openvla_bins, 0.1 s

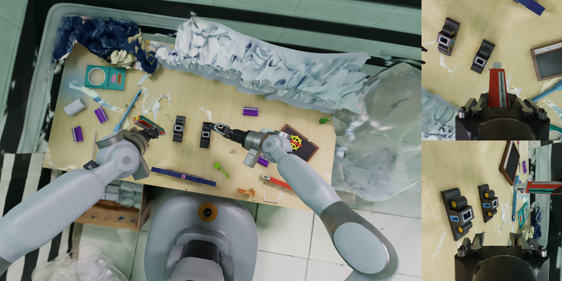R -7 -60 876, -78 -31 55, -48 -27 -83, 48. L -214 -46 792, 2 -30 95, -95 29 11, 34. Camera 987, -1 -6 -100

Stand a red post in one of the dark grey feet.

128 128 128 128 128 128 121 136 125 133 134 124 144 0
